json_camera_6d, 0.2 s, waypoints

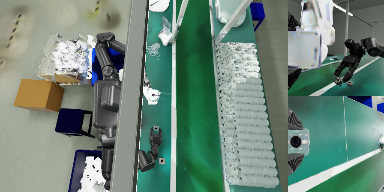R 99 268 1209, 11 -59 80, 99 14 -4, 44. L 39 -54 1124, 44 88 -18, -6 22 97, 64. Camera 1792, 0 -28 -96
{"right": {"position": [0.099, 0.268, 1.209], "rotation": [0.091, -0.797, -0.597, 0.989, 0.140, -0.036], "gripper": 0.044}, "left": {"position": [0.039, -0.054, 1.124], "rotation": [-0.896, 0.417, -0.150, -0.058, 0.225, 0.973], "gripper": 0.064}}

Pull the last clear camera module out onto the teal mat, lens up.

{"right": {"position": [0.085, 0.370, 1.255], "rotation": [0.127, -0.963, -0.236, 0.990, 0.137, -0.026], "gripper": 0.000}, "left": {"position": [0.039, -0.053, 1.124], "rotation": [-0.895, 0.420, -0.149, -0.056, 0.226, 0.973], "gripper": 0.023}}
